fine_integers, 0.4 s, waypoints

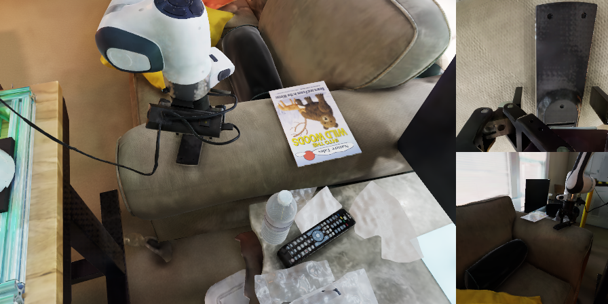R 434 32 159, 1 8 -100, -92 39 2, 74. Camera 381 -440 763, 15 54 -82, 96 -27 0
43442,3158,15866,-17094,25782,915,7423

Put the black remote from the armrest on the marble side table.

43476,3231,15875,-17102,25750,893,3493
